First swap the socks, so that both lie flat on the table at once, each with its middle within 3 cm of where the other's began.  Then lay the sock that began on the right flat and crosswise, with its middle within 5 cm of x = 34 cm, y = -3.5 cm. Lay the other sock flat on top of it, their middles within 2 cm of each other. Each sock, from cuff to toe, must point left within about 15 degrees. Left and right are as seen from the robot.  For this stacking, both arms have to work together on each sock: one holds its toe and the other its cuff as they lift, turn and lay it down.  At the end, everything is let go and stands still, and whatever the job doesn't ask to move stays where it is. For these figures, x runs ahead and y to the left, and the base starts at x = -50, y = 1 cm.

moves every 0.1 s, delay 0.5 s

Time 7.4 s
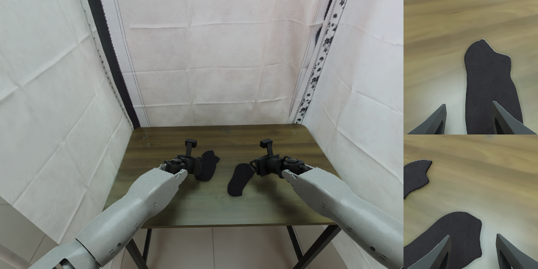C539 R560664400462557573591507542046e627623262 L496665402531559575594493466046e422629269 E500540

R499496501 L501496502
R499496501 L501496502
R499497501 L501496501
R499497501 L500497501
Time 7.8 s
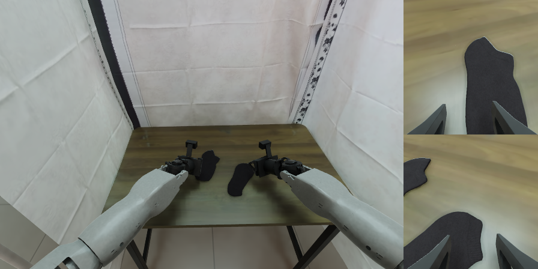C539 R559666401462557573591507542046e625623263 L496667403531559575594493466046e423629270 E500540

R499498500 L500497501
L500498500
hold
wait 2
R499509504 L504506505500501500500
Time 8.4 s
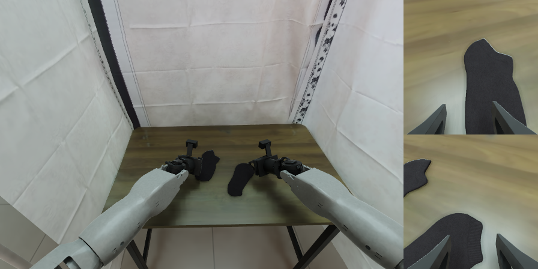C539 R559665401462557573591507542046e625624263 L496667404531558575594493466046e424629270 E500540

R498519507500499500500 L508514511
R496523508 L508519512
R495518507 L509516509
R497509506 L505509505
R498505505 L502506504
R499505505 L501505505
R500505505 L501505505
R498505503 L503504503
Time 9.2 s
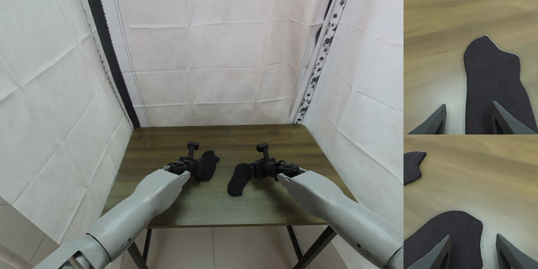C539 R558673403461557572590507543046e622624265 L498673407532558575594493465046e427629272 E500540

R498502501500500500460 L503501501500501500460
R499500500499500500460 L502499500500501500460
R501500500499500500468 L500499500500500500468
R502500499499500500488 L499499500500500500489
